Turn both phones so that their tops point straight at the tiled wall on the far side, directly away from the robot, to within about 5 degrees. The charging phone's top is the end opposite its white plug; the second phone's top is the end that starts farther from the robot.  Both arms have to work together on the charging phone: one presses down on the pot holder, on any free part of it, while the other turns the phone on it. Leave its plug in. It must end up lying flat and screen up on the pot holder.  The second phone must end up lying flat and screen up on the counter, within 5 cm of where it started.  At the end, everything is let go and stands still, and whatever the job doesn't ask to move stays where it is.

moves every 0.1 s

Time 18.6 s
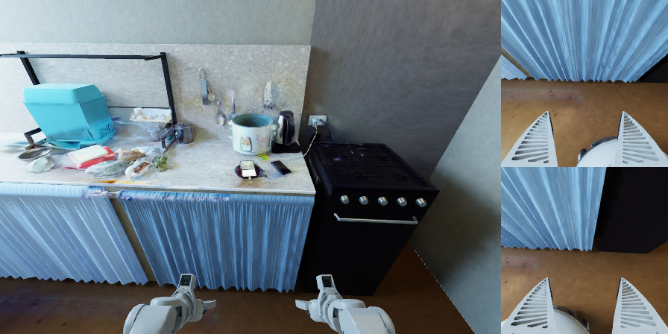C532 R561716346501587549600499500119e550608229 L449715345503588548600498497119e434607230 E500533

R495489506501500500483 L502490504501502500460 B500500502 E502503
R489479512502500500483 L503481509502503499460
R480463522503499500491 L506467515504506499460
R475452530505499500500 L508457519505507499460
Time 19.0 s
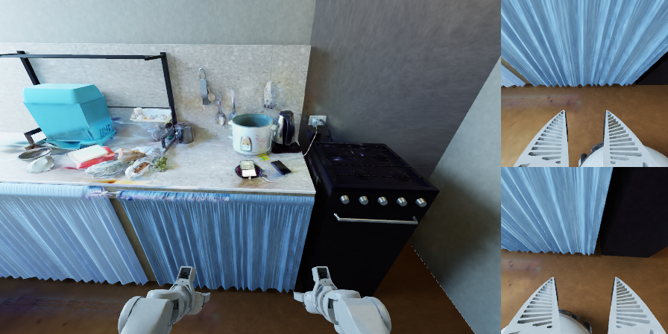C532 R555706351500586552600500501100e547607230 L450705350506586551600498492054e432607230 E500533

R472447535506499500500 L510453523506508499460
R471448535505499500500 L511453524505508498460
R470449537505499500500 L511453526505508498474
R469449539506499500500 L511453528506508499494
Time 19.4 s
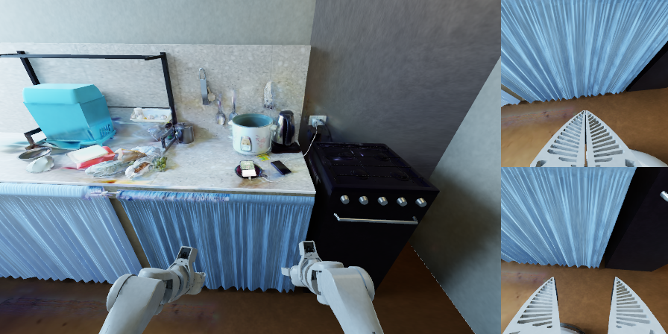C532 R543686365499582557600500503100e541606236 L454687359514582556598497481000e426606234 E500533

R468451540506499500500 L512454529506508499500
R467452541505499500500 L512455529506508498500
R466454542505499501500 L512455531506509498500
R465455543506499501500 L512456532506509499500
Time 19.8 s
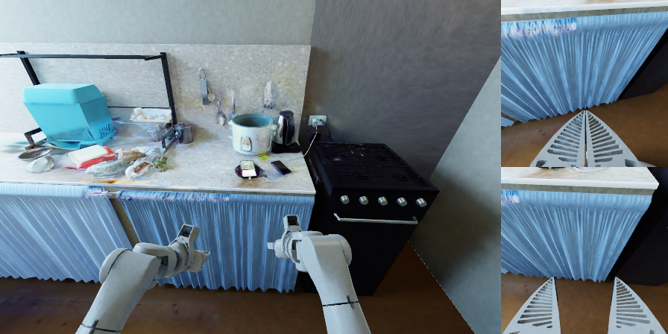C532 R530668380497578563600500504100e534603247 L459670370522577560595496470000e420604242 E500533

R464458543506499500500 L512456534506508499500
R463459544505499500500e486487536 L513457535506508499500
R462460545505499500500e488485538 L514458537506508499500
R461461547506498500500 L513461537506508498500
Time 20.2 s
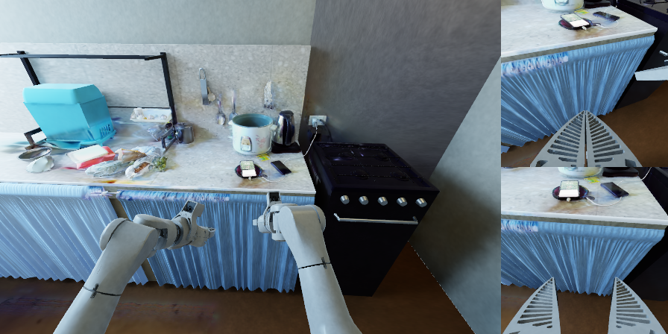C532 R516654396497574567600500506100e528598260 L464654383530571563591498459000e415600255 E500533

R458462548506498501500 L513463538506508498500
R457463548506498501500 L514464540506508499500
R463468543505499501500 L513469536505507499500
R469473537505499500500e497482530 L511473532505506499500
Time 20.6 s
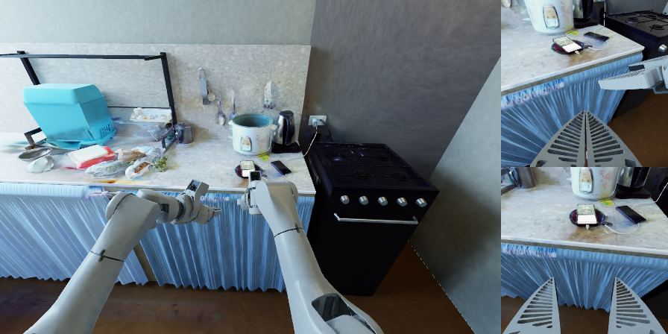C532 R500643413494569572600501508100e522590272 L470642397538566565587499450000e412595267 E500533

R480481527504500500500e504490524 L508482523503504499500
R489487520 L506488516502503499500
R497493511 L504494507
R497495505 L502498502
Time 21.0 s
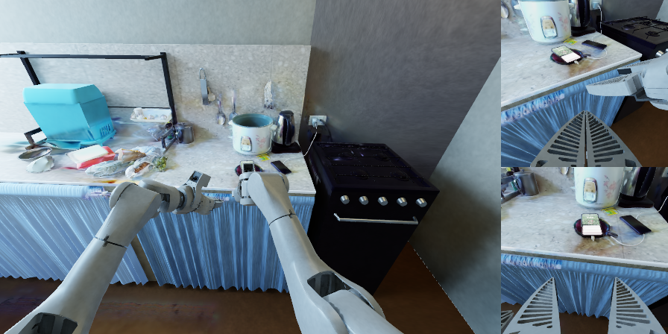C532 R496640419494568574600500508100e523587278 L471638403540564565585500447000e411593271 E500533

R499497502 L502500500
R500498501 L503500500
R500498501 L503500499
R500498501 L503500499
L502500500
hold
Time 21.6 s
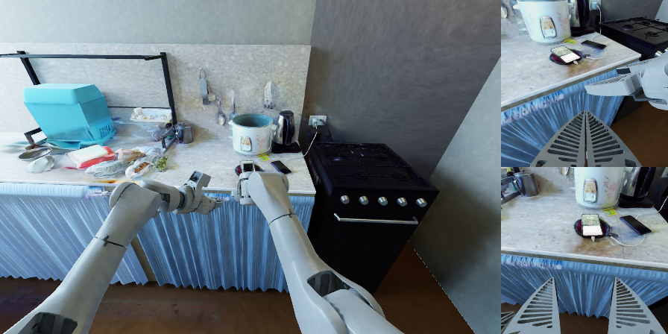C532 R496639419494567574600500508100e523586278 L471638402541564565585500447000e411592272 E500533

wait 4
B505500500
B510500500
B515500501
B519500500
B521500500
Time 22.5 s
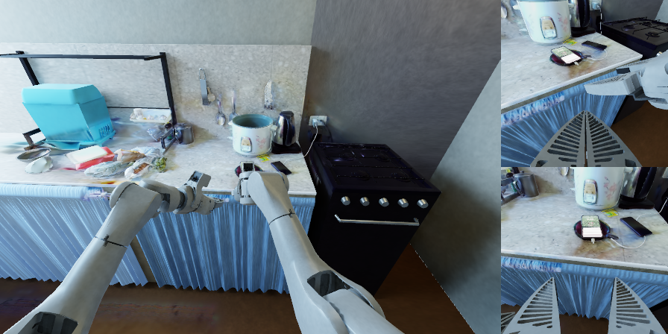C532 R497641421494567574600500508100e524588280 L472640404541564565585500447000e412594273 E500533

B522500500
B522500500
B522500501
B522500500
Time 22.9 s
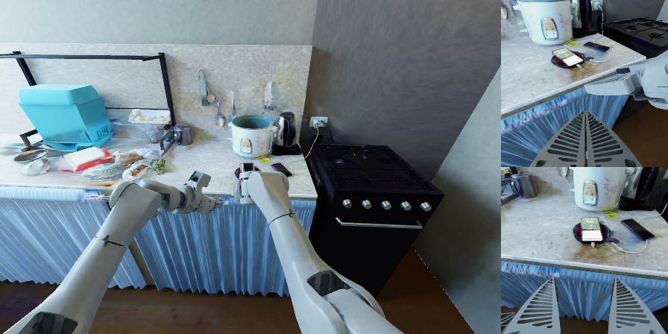C532 R496640420494567574600500508100e524587279 L472639403541564565585500447000e412593272 E500533

B522500500
B522500500
B522500500
B522499500
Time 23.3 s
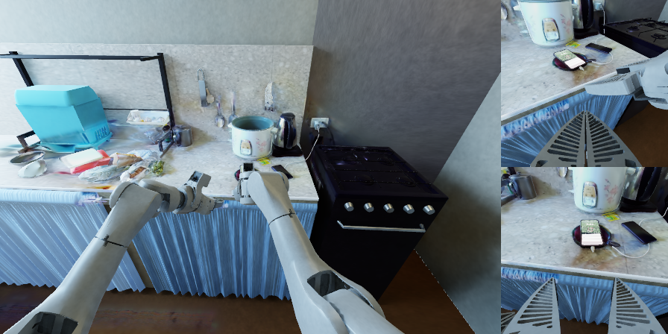C533 R495639419494567574600500509100e523586279 L471638403541564565585500447000e412592272 E500533

B522499500
B521499500
B521499500
B521499500
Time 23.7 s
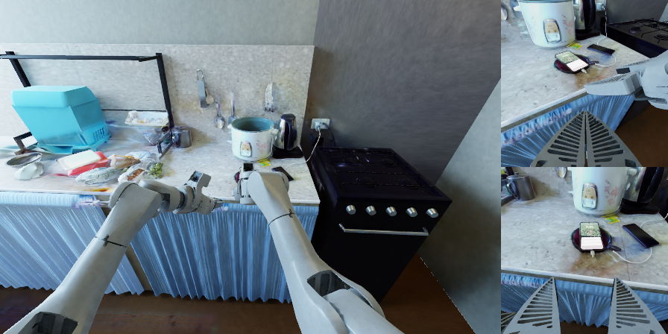C532 R498639419493567574600500509100e527586279 L474638403540564565585500447000e415592271 E500533

B522499500
B522499500
B522499500
B522499500
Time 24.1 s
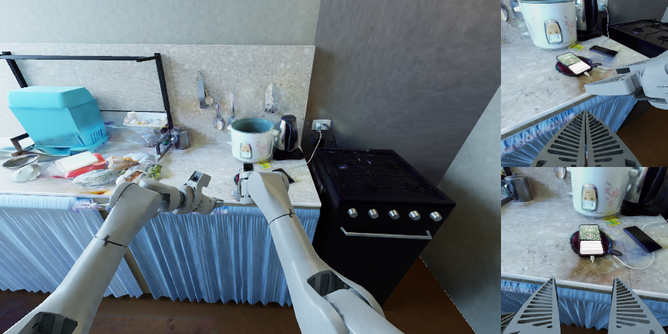C532 R497643420493567574600500509100e526591280 L473643403540564565585500448000e414597272 E500533

B522499501
B522499500
B522499500
B522499500
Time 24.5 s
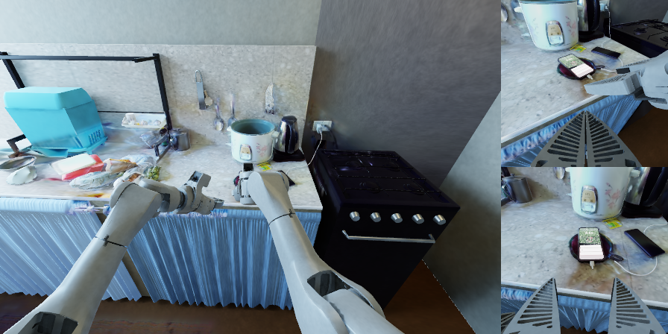C532 R500644419494567574600500508100e526591279 L476643403541564565585500447000e414597272 E500533

B522499500
B522499500
B522499500
B522499500
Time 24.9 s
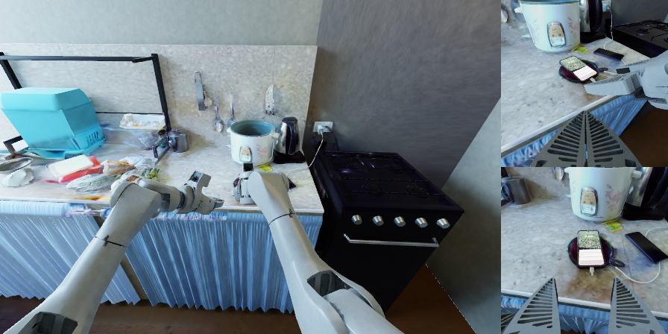C532 R496640421494567574600500508100e523587280 L472639405541564565584500446000e411593274 E500533

B522499500
B522499501
B522499500
B522499500
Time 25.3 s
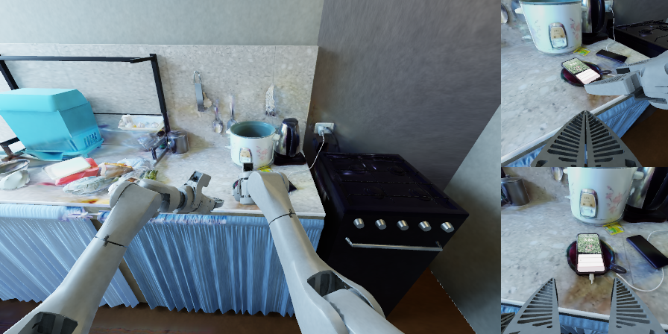C533 R501641420493567574600500509100e529588279 L477640403540564565585500448000e417594272 E500533

B522499500
B522499500
B521499500
B521499500
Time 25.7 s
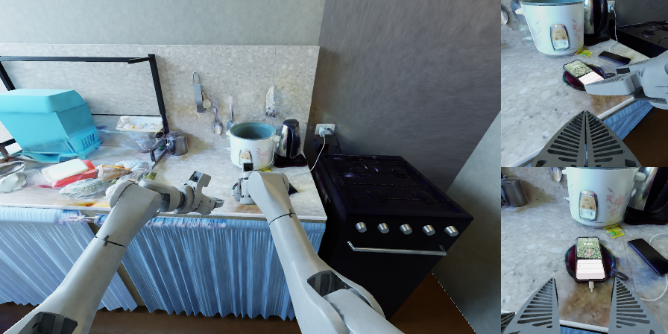C532 R497640423494567574600500508100e525587283 L473639407541564565585500447000e413593276 E500533

B521499500
B522499501
B522499500
B522499500
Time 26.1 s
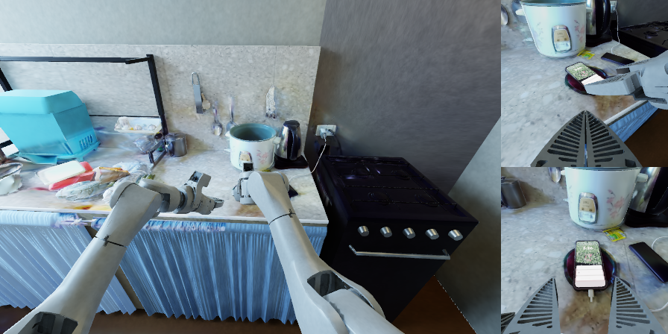C532 R498638420495567574600500507100e524586279 L474638403541564565584500446000e412592273 E500533

B522499500
B522499500
B522499500
B522499500
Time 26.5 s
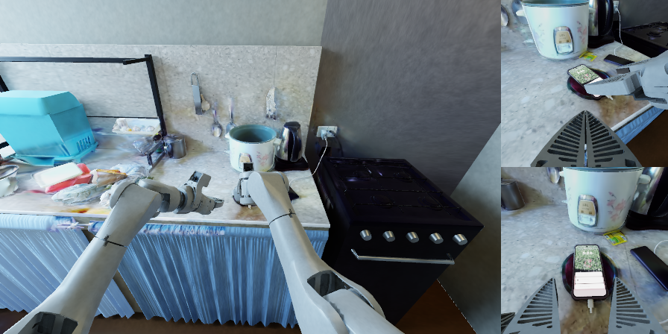C532 R501642423494567574600500508100e529590282 L477642406541564565585500447000e417596275 E500533

B522499500
B522499500
B522498500
B522498500
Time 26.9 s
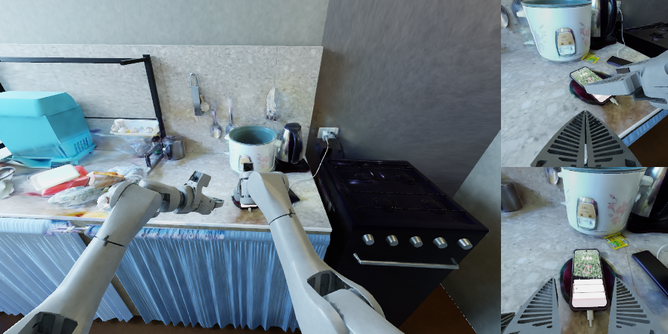C533 R495639418495567574600500507100e521587277 L471639402542564564584500446000e409593272 E500533

B522498500
B522498500
B522499500
B522499500
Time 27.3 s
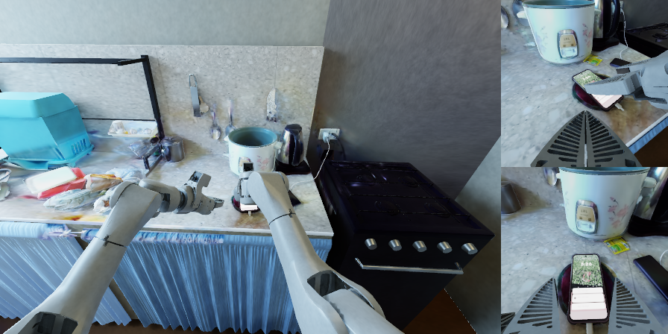C532 R499637424493567574600500509100e528585284 L475637407540564565585500448000e416591276 E500533

B522499500
B522499500
B517499500
B512499500
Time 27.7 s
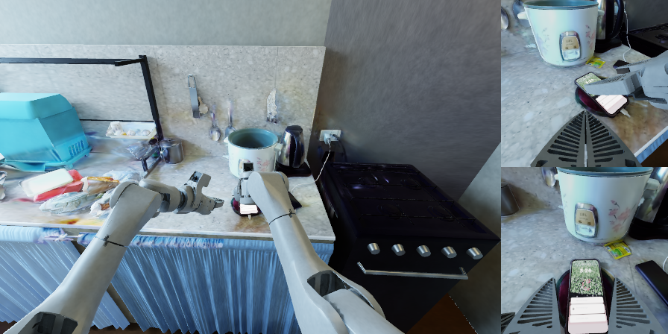C532 R500641419494567574600500508100e528589278 L476640402541564565585500447000e416595271 E500533

B507499500
hold
hold
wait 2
R499503506499500500500 L504503505499501501500
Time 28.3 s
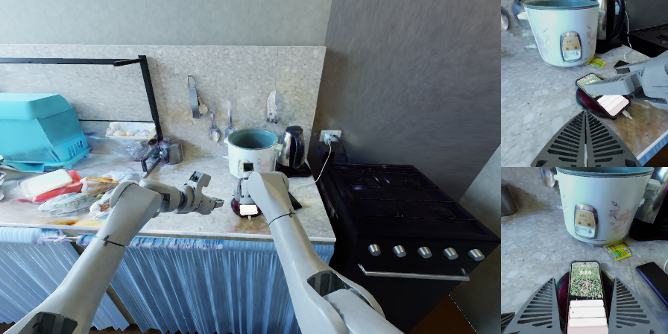C532 R498637418494567574600500508100e525583278 L474636401541564564584500446000e413589272 E500533

R499505511498499500500 L509507511499503501500
R499509519496499500500 L514511521499505501500
R498512525494498500500e511476539 L516514527498507502500
R498511524495498500500e512475538 L513513527498506503500
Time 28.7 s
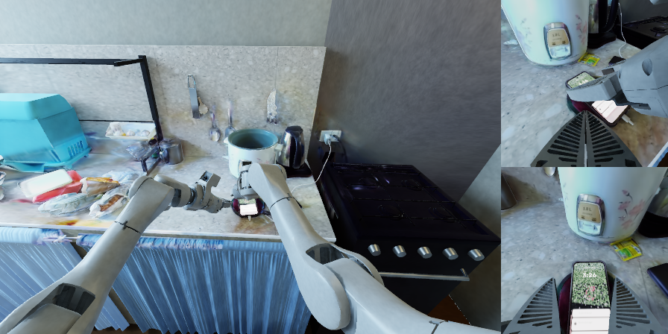C532 R496642424492572569599502510100e527577287 L481643408545567558580499439000e415585281 E500533

R508508523497500498500 L508510525500504502500
R503507513 L506508516500503501500
R499505507498499500500 L503507510
R498504503e505494508 L500502506
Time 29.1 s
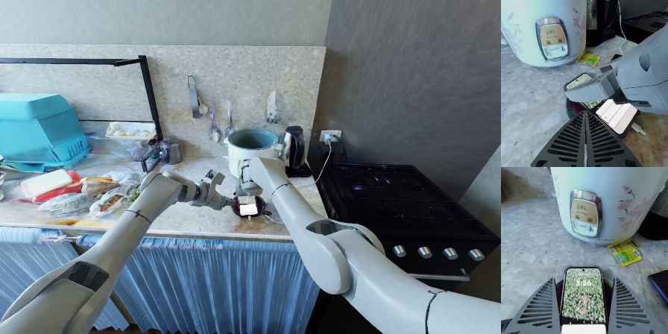C532 R497645429493574566599500511100e528571294 L484646413547568556577499437000e417582287 E500533

R499501502e505498505 L500500502
R504500502
hold
hold
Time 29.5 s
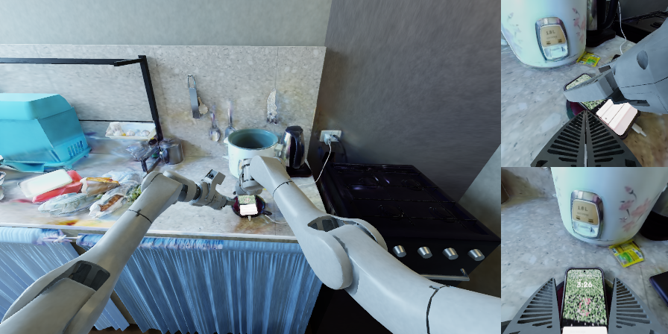C532 R497645430493574566599501511100e529570296 L484646413547568556577499437000e417582288 E500533

hold
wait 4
L499502500
L499504500
L499506499
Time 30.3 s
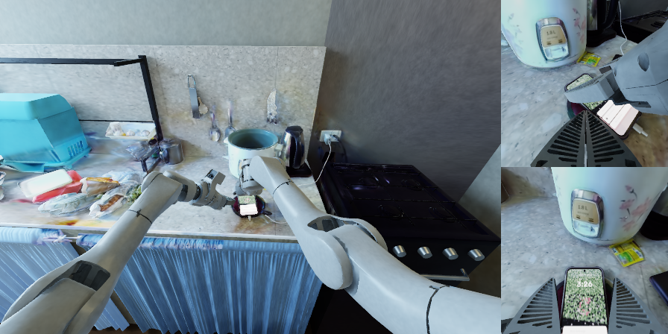C532 R497645429493575566599500511100e529570295 L484646413547568556577500437000e417582287 E500533

L499508499
L498508499
L498508499
L498507500
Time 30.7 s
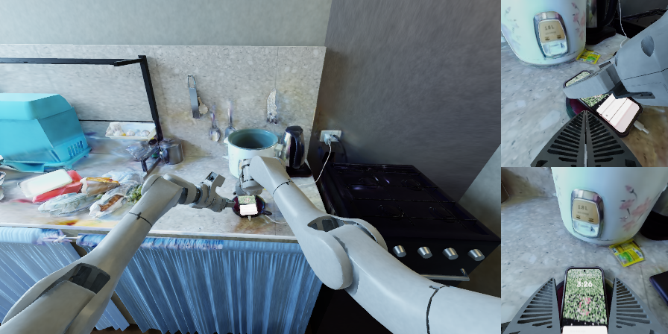C532 R497645429493575566599500511100e529570295 L484649413547568556577499436000e417582287 E500533

L498507500
L498507500
L498508499
L498507499
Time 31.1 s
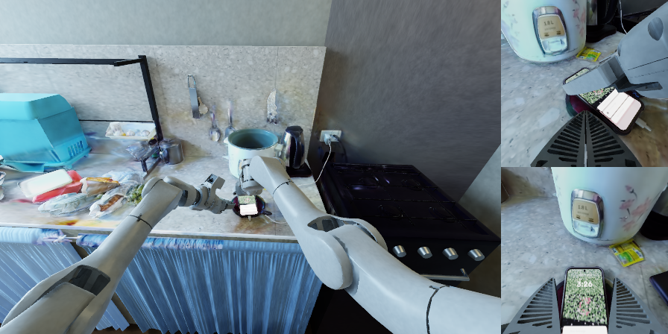C532 R497645429493575566599500511100e529570295 L484650413547568556577500436000e418583286 E500533

L498507499
L498507499
L497507499
L497506498
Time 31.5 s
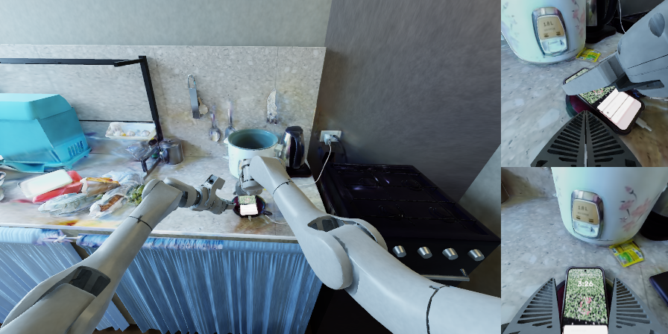C532 R497645430493575566599500511100e529570296 L484651413547567557577500436000e418583286 E500533

L497506498
L497506498
L497506498
L497506498
L497506498
L497506498
L497505498
L497505498
L497505498
L497505498
L497505498
L497505498
R501504500 L497505498
R501507500500501500500 L497505498
R501508499 L497505498
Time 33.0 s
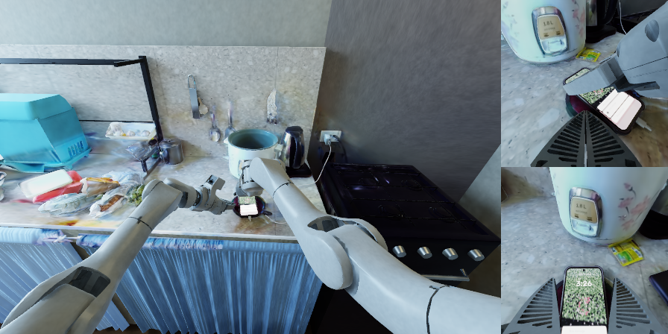C532 R498646430493574566600500510100e529570296 L484651413547567557577500436000e418583286 E500533

R500505499 L497505498
R501506499 L497505498
R500508499e507504502 L497505498
R500508499e508504502 L497505498
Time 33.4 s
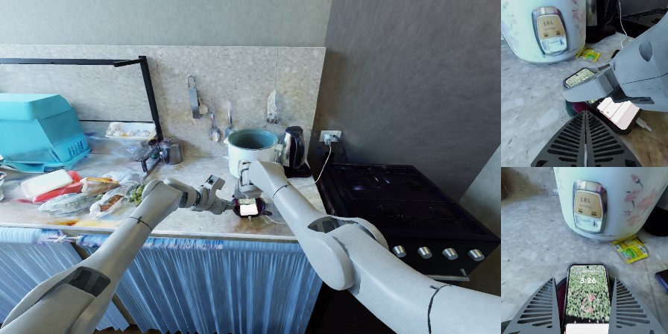C532 R497648429493575566599501510100e530571296 L484651413547567557577500436000e418583286 E500533

R507505502 L497505498
R503503502 L497506498
R500504500 L497506498
R499503500 L497505498
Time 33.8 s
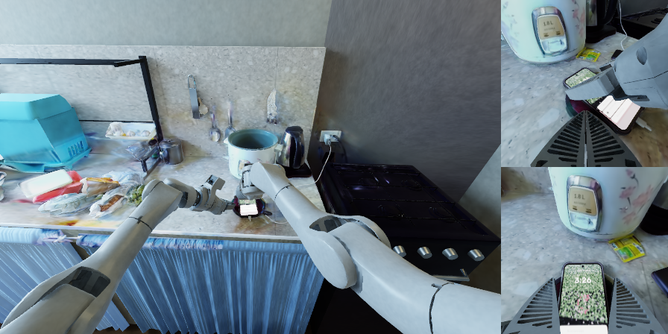C532 R498650430494574566600500509100e531571296 L484651413547567557577500436000e418583286 E500533

R498501500500500500495 L497505498
R498501500500500500495 L497505498
R498499500500500500492e504502501 L497505498
R499500500500500500492e505502501 L497505498
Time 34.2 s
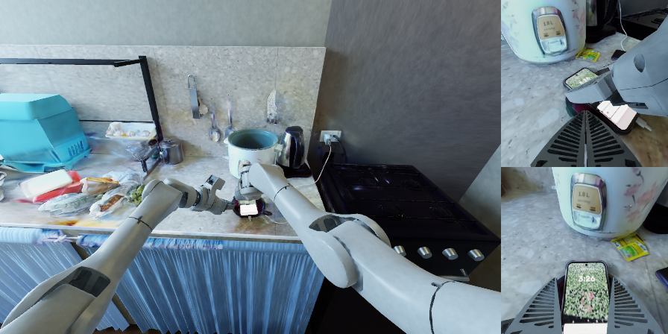C532 R497650429493575566600500510090e531571296 L484651413547567557577500436000e418583286 E500533

R504499502501500500492 L497505498
R501500500500500500492 L497505498
R500503498499500500492 L497505498
R500504497499500500492 L497505498
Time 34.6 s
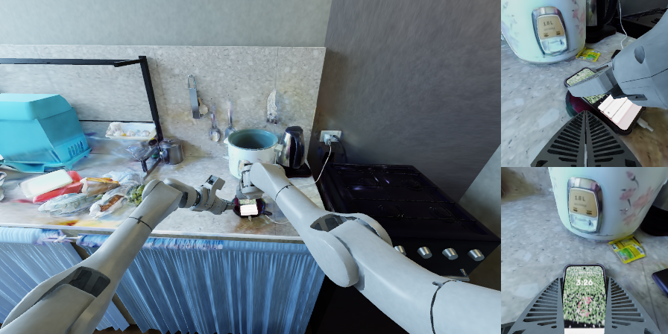C532 R498649430494574567600500509081e532571297 L484651413547567557577500436000e418583286 E500533

R499502498500500500492 L497505498
R499501499500500500495 L497506498
R499501499500500500495 L497506498
R500501500500501500506 L497506498
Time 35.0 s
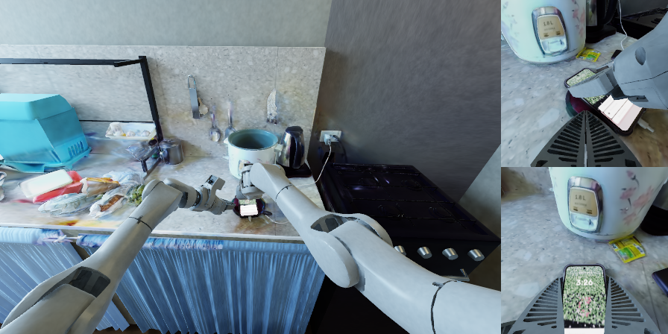C532 R498649430494574567600500509080e532572296 L484651413547567557577500436000e418583286 E500533

R502501500500503500500 L497505498
R503501500500504500500 L497505498
R503501500499504500500 L497506498
R503502500499504500500 L497506498
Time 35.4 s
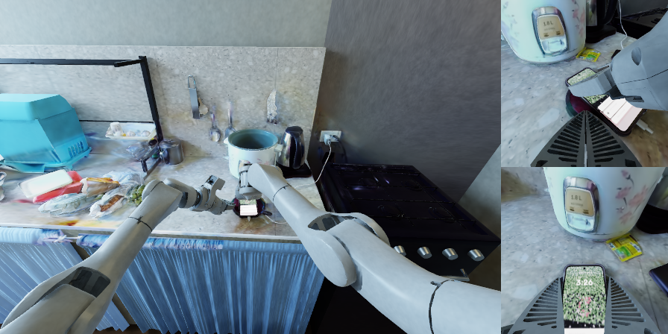C532 R499649430497574567600500505080e531571296 L484651413547567557577500436000e418583286 E500533

R504502500500504500500e502500502 L497506498
R503502500e505503501 L497506498
R505502501500502500500 L497506498
R506501500499503500500 L497506498
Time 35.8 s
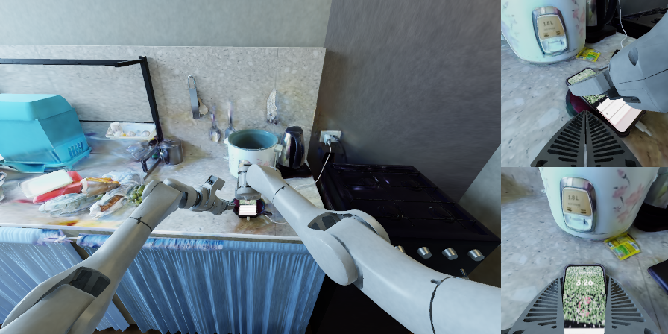C532 R502654430499574567600500502080e534575297 L486655414547567557577500437000e421588286 E500533

R506502500499504500500 L497506498
R505502500500504500500 L497506498
R505501500500504500500 L497506498
R504501501500504500500 L497506498
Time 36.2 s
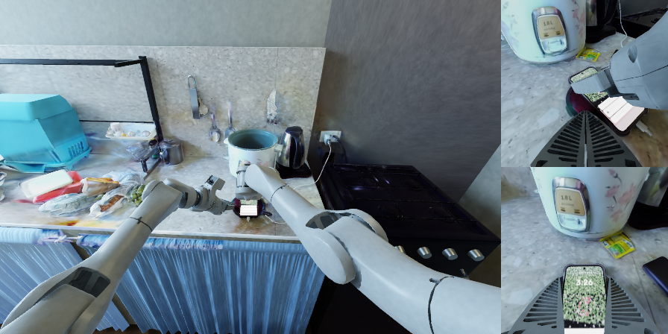C532 R503654430502574567600500497080e533574297 L486656414547567557577500437000e421588286 E500533

R503501501500503500500 L497506498
R503501500 L497506498
R503501500 L497506498
R503501501 L497506498
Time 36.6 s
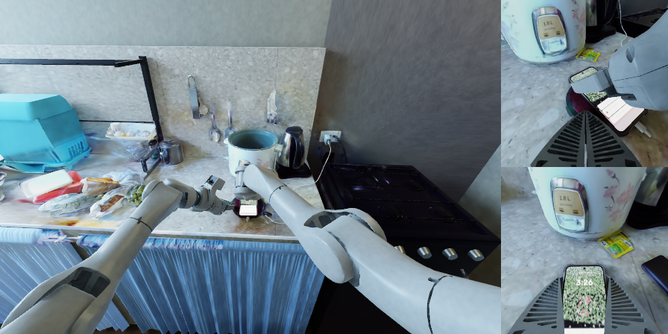C532 R503654430503574567600500496080e533574297 L486656414547567557577500437000e421588286 E500533

R503502501 L497506498
R502502500 L497506498
L497506498
L497506498
L497506498
R501501501500500500521 L497506498
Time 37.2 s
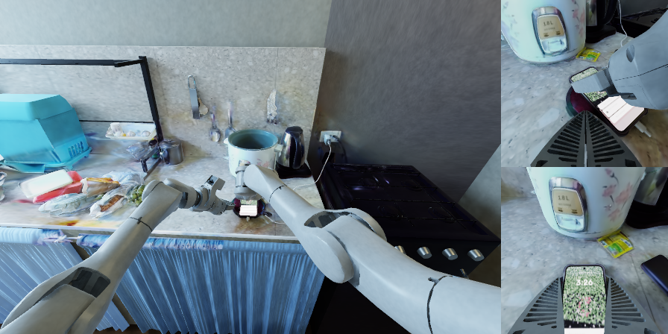C532 R504654430503574567600500495084e533574297 L486656414547567557577500437000e421588286 E500533

R501501501500500500521 L497506498
R500501500500500500514 L497506498
L497506498
L497506498
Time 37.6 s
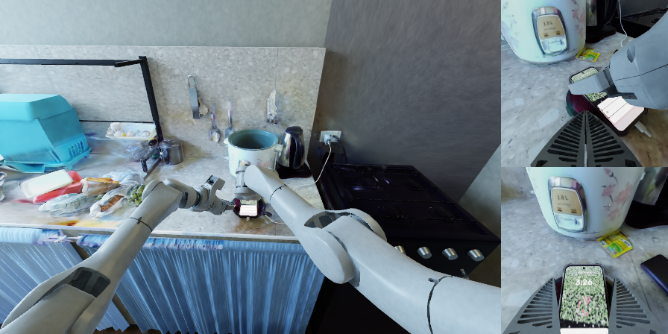C532 R504654430503574567600500495100e534574297 L486656414547567557577500437000e421588286 E500533

L497506498
L497506498
R504490500499497500500 L497500498
R507479500499494500500 L497495498
R526477499499489500500 L494486496
R543480497499486500500 L492477495501501499500
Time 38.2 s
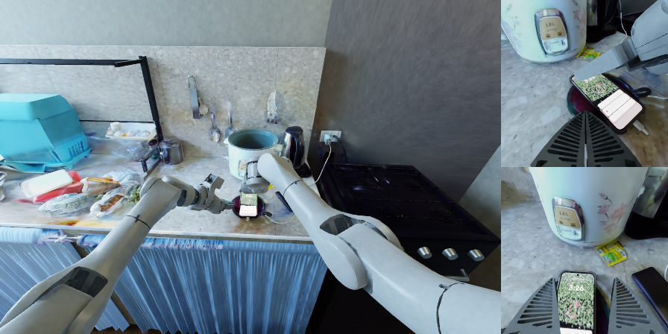C532 R510646430496574567600500507100e543579298 L485652412546568557577500437000e419587285 E500533

R558491497498485499495 L488476491
R561499497498485499495 L487480486501500498500
R562506498499485499492 L485484483
R562509499499485499494 L485488481
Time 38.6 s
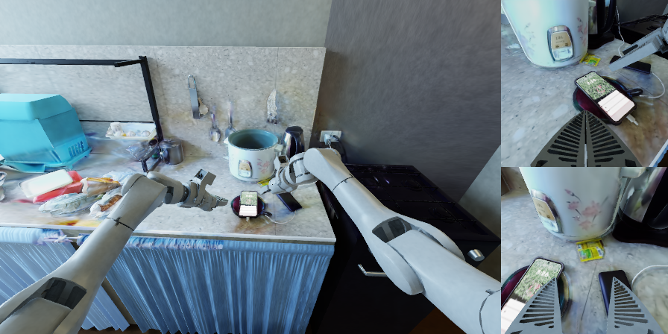C532 R531647428481576562596501529091e567584299 L479645407547567558578500437000e414587280 E500533

R555510501499487499500 L486492483501501499500
R549507506501490499500 L488494486
R532507507501493499500 L493496489
R519507507501496500500 L496496493
